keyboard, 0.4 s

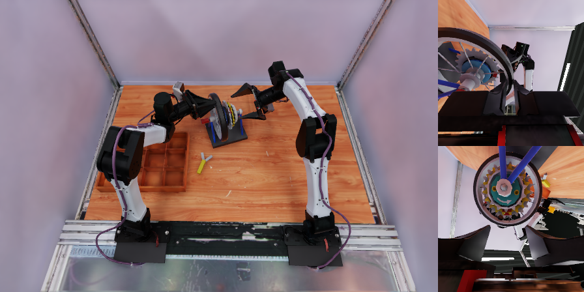R 62 737 614, -84 53 -6, 28 35 -90, 87. L -38 716 616, 85 0 53, 0 -100 0, 17. Camera 936, -2 86 51, 100 2 0

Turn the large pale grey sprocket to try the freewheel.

R> w1 L> x17
